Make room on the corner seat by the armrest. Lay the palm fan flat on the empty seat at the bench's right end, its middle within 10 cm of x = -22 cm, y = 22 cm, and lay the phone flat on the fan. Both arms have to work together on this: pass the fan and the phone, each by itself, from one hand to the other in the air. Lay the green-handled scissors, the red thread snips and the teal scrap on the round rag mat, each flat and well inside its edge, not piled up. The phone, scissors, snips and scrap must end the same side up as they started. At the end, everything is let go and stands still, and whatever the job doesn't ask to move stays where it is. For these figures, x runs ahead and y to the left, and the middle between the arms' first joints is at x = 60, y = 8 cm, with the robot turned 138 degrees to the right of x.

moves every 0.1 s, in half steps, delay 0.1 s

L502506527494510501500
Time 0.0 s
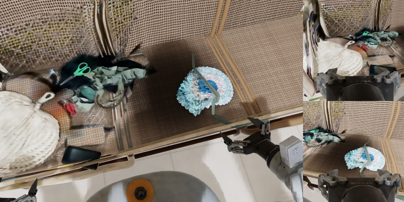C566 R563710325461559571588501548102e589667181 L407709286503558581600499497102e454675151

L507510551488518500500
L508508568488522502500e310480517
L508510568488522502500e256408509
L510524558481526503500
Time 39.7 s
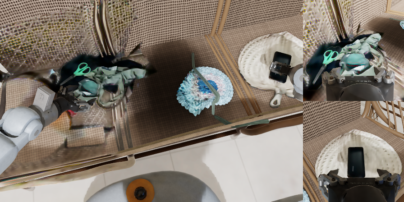C566 R623723381521579557594500465101e638620265 L445734365541565564584501445086e375652242

L586496494501488496490
L584498494500488498490
L584498494500486498490
L584498494500486498490
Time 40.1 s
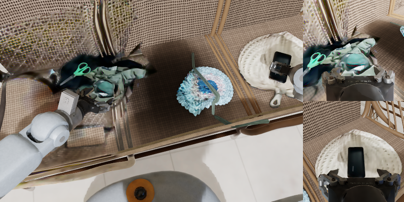C566 R623723381521579557594500465101e638620265 L459735364534565568589501455086e380660245

L584498492500488498490
L582498494500488498490
L582498494500488498490
L582498494500486498490
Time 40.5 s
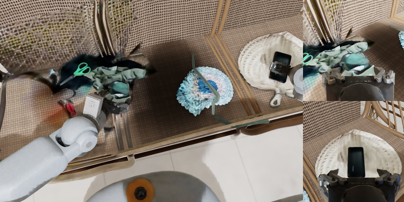C566 R623723381521579557594500465101e638620265 L474735364526564572594501465086e388669250

L582498494500486498490
L582498494500488498490
L579500495500486498490
L575502497500484498490
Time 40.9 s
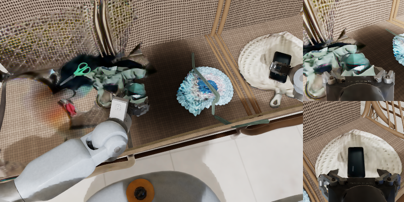C566 R623723381521579557594500465101e638620265 L488735363518564575597501475086e400678256

L576502495500486498490
L573502496500486498490
L569510496500486498490
L565516495498488498490
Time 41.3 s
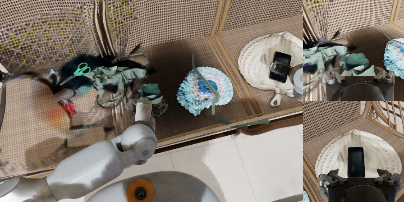C566 R623723381521579557594500465101e638620265 L502736362511563577599500486086e415686260

L541516496498492500490
L522520499
L510528501
L510530499
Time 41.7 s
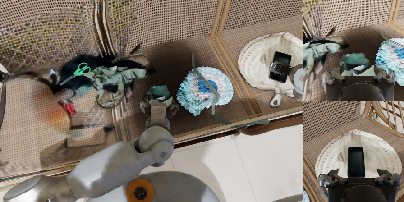C566 R623723381521579557594500465101e638620265 L509740362507564577600500491086e425690262

L510522499
L510516499
L508510499
L506508499
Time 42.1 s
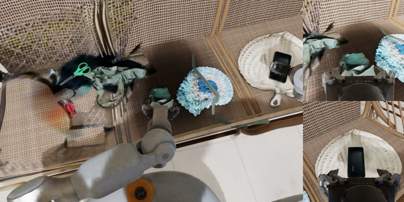C566 R623723381521579557594500465101e638620265 L510744362507564576600500491086e426691262

L504508501e499494510
L506510499e499494510
L504508503
L502508502
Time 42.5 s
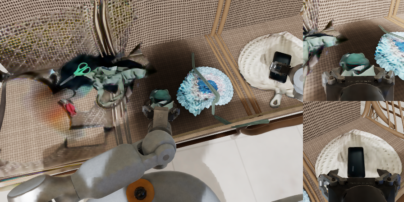C566 R623723381521579557594500465101e638620265 L511747362507564576600500491086e426691262

L504502503
hold
hold
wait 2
R473504492 L502500498500500500514
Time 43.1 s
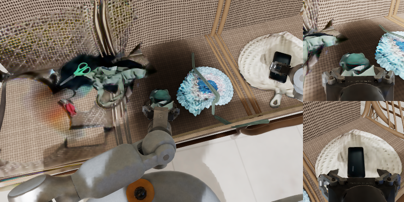C566 R623723381521579557594500465101e638620265 L511747362507564577600500491086e426691262

R444508484502496500500 L502500498500500500511
R422508483504494501500 L501472492500500500509
R426510479502494500500 L498444486
R422512479502494502500 L488432484502498498500
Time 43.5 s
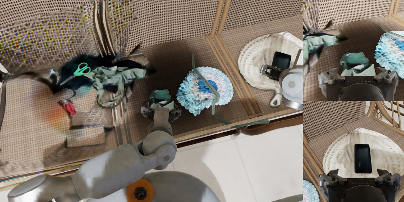C566 R613723378521578559594499467101e637625264 L511745360506565576600501491096e426690262

R426510479502494500500 L472438484502494498500
R422512479 L452462483502490498500
R422512479502494500500 L442480484504488499500
R422510481502494500500 L432494482504486501500
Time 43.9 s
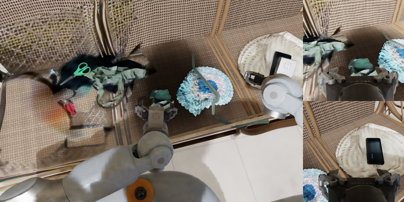C566 R599725375520577561595499470101e636634264 L504736357503563577600500496096e421690260

R424510479502494500500 L434496482502486500500e475514452
R422510481502494502500 L434496484502486498460e479516449
R424510479502494502500e479568495 L432498482502484498460
R424510481502494500500e474570496 L430496484504484501462
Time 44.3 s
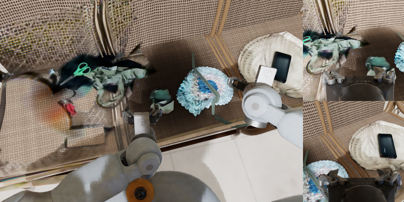C566 R585727371518576563596499473101e633645264 L490736354495562578600500506078e416692251

R424510479502496500500 L434494484504486501482
R422510479502494502500 L432496484502486500493e481508451
R422512479502494502500 L432494484502486498500e486512445
R424512479502494500500 L432498480502486498500
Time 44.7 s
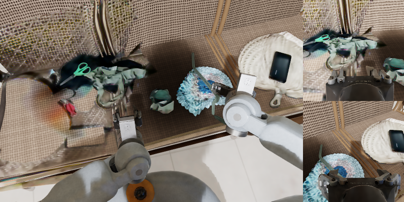C566 R571728367516574565597500476101e628658264 L476735351487560578599501516050e411692244

R422512479502494500500 L432496484504484501500
R422510479502494500500 L432496484504484501500
R422510479502494500500 L432496484504486501500e489506450
R422510479502494500500 L430496484502486500500e494508445
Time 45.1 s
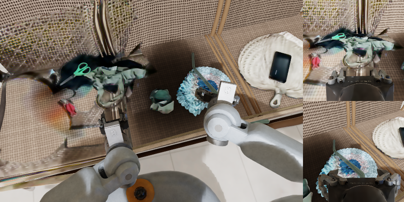C566 R557730364515573567598499479101e621669265 L463735348478559578596500527050e407692236

R424512479502494500500e452558497 L434500480502486498500
R424512479502494502500e449558493 L430496484504484501500
R424514477500494502500 L430496484502484502500
R427516475500494500500 L431494486502486500500e498502455
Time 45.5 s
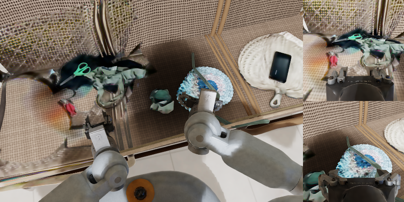C566 R542731360512571569598500482101e611680265 L449735344470558576593500537050e405692227

R426512479502494500500 L431494486504486501500e501504450
R426514479500494500500e439550487 L430498480502484500500
R426512479500494500500e434552480 L430496484502484500500
R433516476500496500500 L455494491502492500500
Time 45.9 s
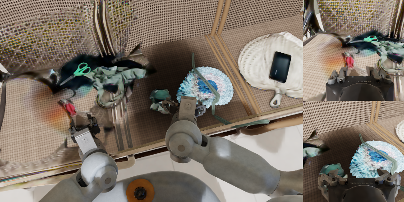C566 R528732357510570571599500486101e601688265 L435735341462556573589500546050e404692220

R446514480 L484496496e513508478
R454512483500496500500 Le523516479
R473506494e467524473
R479506493e467524465 L498496502
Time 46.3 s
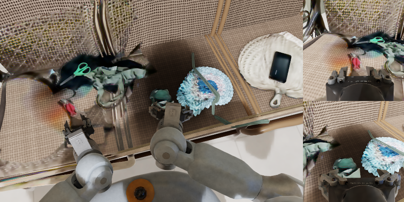C566 R518734354508569572599500489101e592694263 L432735340460556573588500548050e405693216

R481510489 L500496502
R479508491500498500500 Le516510488
R483506493 Le520512487
R483506493e475514474
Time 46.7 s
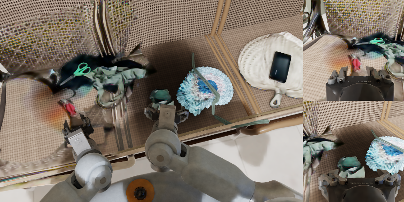C566 R514734352508569572599500489101e587697258 L432734341460556573588500548050e405693215

R484504496e472516470
R489510492
R492508497 Le520512489
R490506497 Le522512487
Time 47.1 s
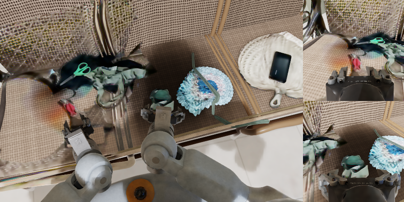C566 R511735352507569572599500489101e583700255 L431734341460556573588500548050e407694214

R492504497e485508480
R494502497e488506482
R501506496
R502504500
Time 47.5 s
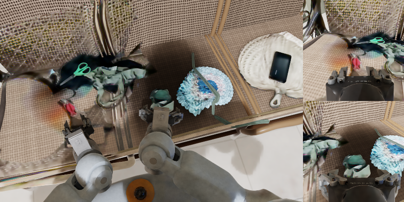C566 R510735351507569572599500490101e581701253 L432735341460556573588500548050e409695213

hold
hold
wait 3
R502522516 L492514515
R503544533 L483530532500502500500
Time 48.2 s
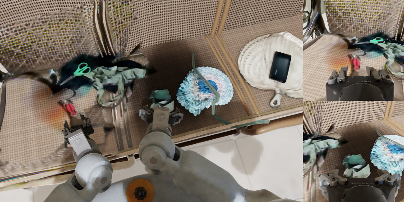C566 R510736352507569572599501490101e581701254 L432735341461556573588500548050e409695213

R510550540 L475536537
R509542536e488504502 L475532531500502502500
R506534529502502498500e484506498 L482526524
R504526517 L483522520e507504505
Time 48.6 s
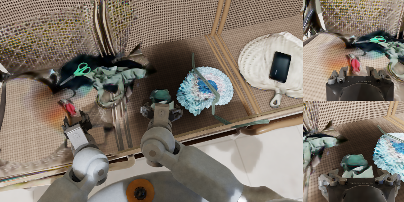C566 R511745359507569572599500490101e580701255 L429741347462556574589500546050e409695216

R503516510 L485520518e507504505
R501508510 L488518514
R501504510 L488514512
R499504508 L492510513500502500500
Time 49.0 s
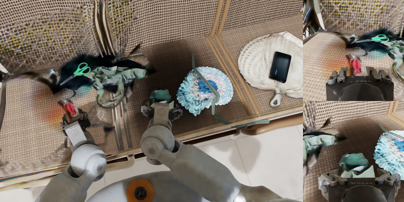C566 R511748360508569572599500489101e579701255 L426744351462556574589500546050e409696217

R499500506 L495506507
R499498504 L491506505
R497496504 L493508507
R497496504 L493510509
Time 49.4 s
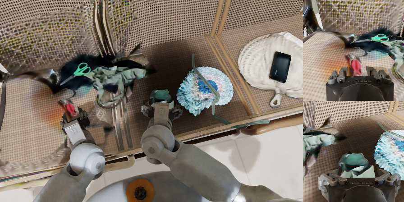C566 R511749361508569572599500489101e579701256 L426746352463556574590500545050e409696218

R498498502 L493508509
R500498502 L495506505
R500500500500500500460 L498502502500500500460
R500500500500500500460 L500500502500500500460
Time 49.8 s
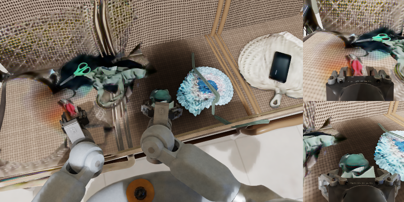C566 R511749361508569572599500489097e579701256 L425747353463556574589500545045e409696219

R500500500500500500460 L500500502500500500460
R500500500500500500460 L500500502500500500470
R500500500500500500460 L500502500500500500470
R500500500500500500460 L500502500500500500470
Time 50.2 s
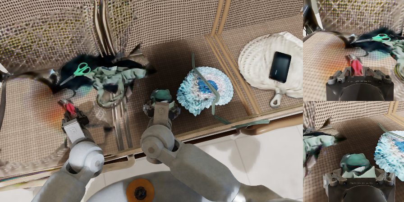C566 R511749361508569572599500489087e579701256 L425747354463556574590500545031e409696219

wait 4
R502472502 L502472500
R504444503 L506442501
R514428512502494500490 L519424507502504500490
R524432518502488500490 L531428509504508501490
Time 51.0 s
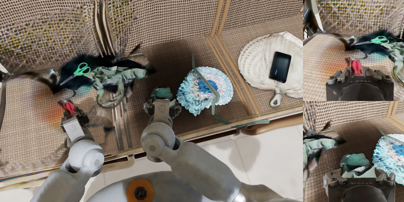C566 R512743361507569572600499490087e581700256 L426741353463556574590501544031e409695220

R547454527502476500490 L549454507502514500490e506504501
R554472532502466500490 L566476507502520500490e506504501
R574488533503464496490e649402533 L574492509500522498490
R570494530502462498490e646382539 L574496507500524500490
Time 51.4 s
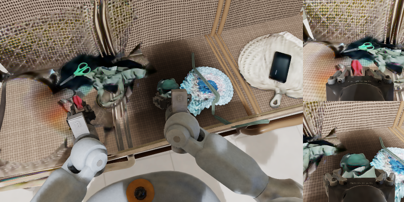C566 R519736366492569572600501510087e597691260 L437734355471556578594500534031e409696221

R572494533503460496490 L574494509502524500490
R570498530501462496490 L574496509500524500490
R576498533501464496490 L572496508500524500490
R576498535503464496490e568386522 L571492510502524500490
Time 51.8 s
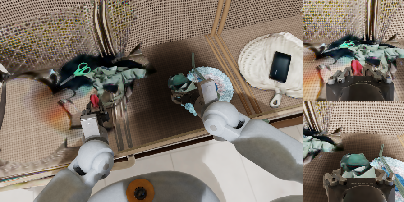C566 R530735371471569566592502538087e620669265 L452734357485556582598500518031e409695223

R577500537503464496490e551396524 L572496506500524500490
R576504533501462494490 L572496508500522500490
R574512533499466496490 L571496510500522500490
R574518535501470496490 L572498508500524502490e491490537
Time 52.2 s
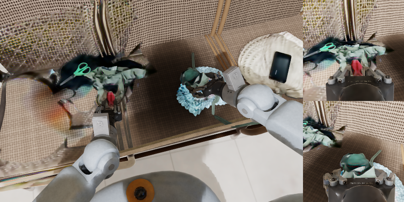C566 R542734377453568556578501563087e630652269 L466733358499556583600499501031e408694227

R555536526501482496490 L564498507502522502490e489486537
R536546515 L553498508502518502490
R514546504 L542500506500514500490
R506530499 L524498503500508500490
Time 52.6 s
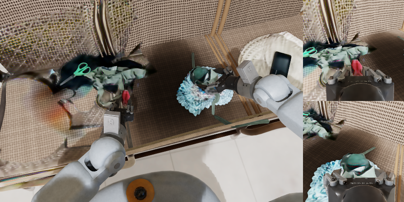C566 R551740382449569551570499571087e629650271 L479733359511556582599500487031e407693233

R504516499 L518500503500506500490e489488523
R500510498 L522500503500508502490e488486527
R500512498 L517498507502506502490
R500512498 L514498502500506500490
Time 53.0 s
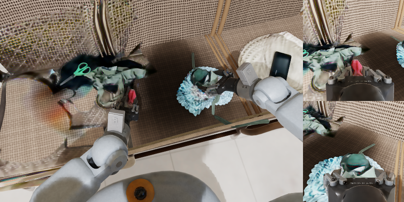C566 R551743382449569551570499571087e629652271 L484733360515556582598500482031e406691237

R500510498 L514500500
R498508498 L510498503500504502490e489488521
R499508496 L512500502e489486523
R499508496 L508496503502504502490
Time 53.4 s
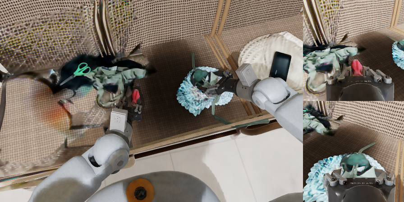C566 R551745382449569551570499571087e628653271 L487733360518556581598500479031e405690239

R500508498 L510500501
R501508496 L504500503
R501506496 Le493492509
R500504498 Le491492507
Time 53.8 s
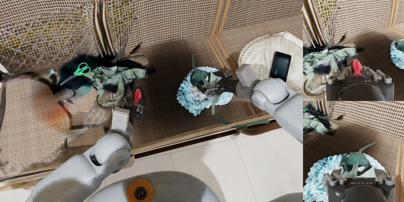C566 R551745382449569551570499571087e628653271 L488733360519556581597500477031e405689241

R501504496
R499504496
hold
hold
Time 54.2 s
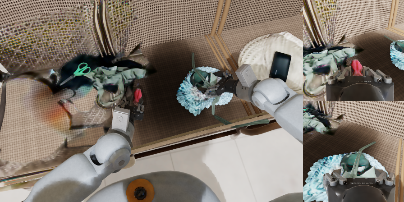C566 R551746382449569551570499571087e628653271 L489733361519556581597500477031e404688242

hold
hold
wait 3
R500500500500500500514 L530500502500510500490
R500500500500500500511 L560500507500520500490
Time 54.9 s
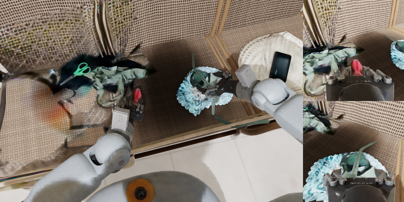C566 R551746382449569551570499571087e628653271 L489733361520556581597500476031e404688243

R505472497500500500510 L576498509500524500490
R509446491 L574500509500524500490
R525432492 L572500508500524500490
R532434488 L572502508500524500490
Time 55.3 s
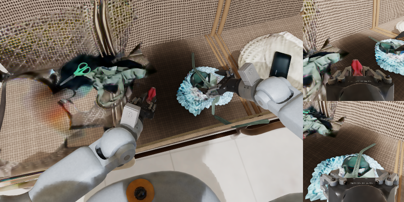C566 R553740380449569551570500571096e630648270 L503733362533555576592500461031e406687250

R547450484500500500505 L572502508500524500490e513480552
R555460486500498500505 L572502508500524502490e514478557
R565472485 L571500510500524502490
R567472485 L574500509500524500490
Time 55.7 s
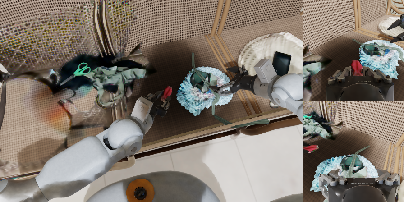C566 R561730377448569550570500572100e635635267 L518733363545556570584500446031e409684259

R567474483 L569502510500522500490
R569474484 L569502510500522502490
R569476484 L569508510500522500490e531476553
R571480482 L567514510500522500490e533476551
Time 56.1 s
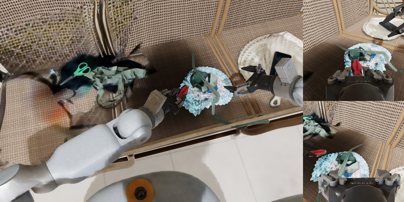C566 R573724374447568551570500572101e637622265 L533732365556555561574500432031e415681268

R565482483 L541536508500512502490
R557486486 L521544505
R546488488 L512550498
R529494492e495468505 L508532497
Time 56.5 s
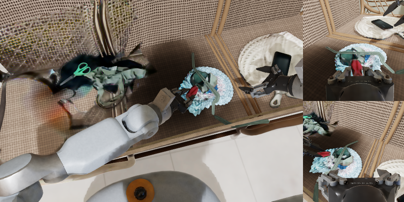C566 R584720371448569551570500572101e637611265 L540738366560555558569500427031e420679273

R523494493e495472507 L506516499
R521494493 L502510498
R523490497 L505510497
R521494497 L505510497
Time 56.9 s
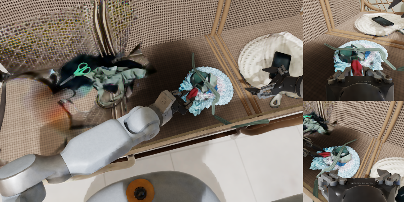C566 R588719370448569551570500572101e636606265 L540742366560556557569500428031e421680273

R518494499 L505508497e501494508
R516496498 L505508497e501494508
R514496498 L502506498
R515496496 L502504500
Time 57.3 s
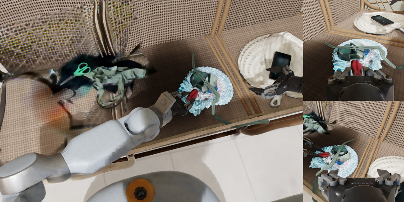C566 R591718369448569550570500572101e636604265 L541743366560556557569500427031e422680274

R514494498 L504504501
R510496499 L504504499
R506498501 L505502497
L505500497
